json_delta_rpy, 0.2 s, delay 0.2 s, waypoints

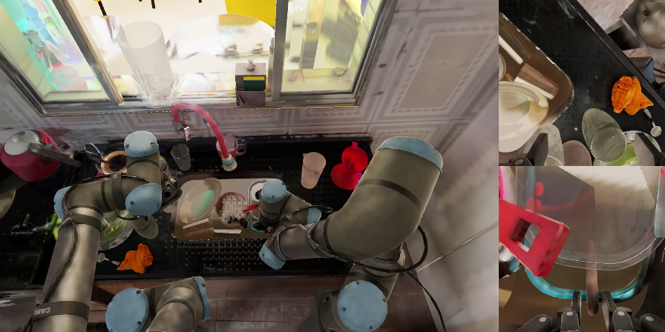R 315 -91 68, 0 0 -100, 11 -99 0, 25. L 292 270 316, -12 12 -98, -70 70 17, 88. Camera -115 -31 1179, 55 1 -84, -2 -100 -2

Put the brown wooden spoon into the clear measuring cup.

{"right": {"position": {"x": -0.7, "y": -0.5, "z": -2.9}, "rotation": {"roll": -0.2, "pitch": 0.1, "yaw": 0.1}, "grip": 0.00}, "left": {"position": {"x": -0.2, "y": -0.2, "z": 0.1}}}
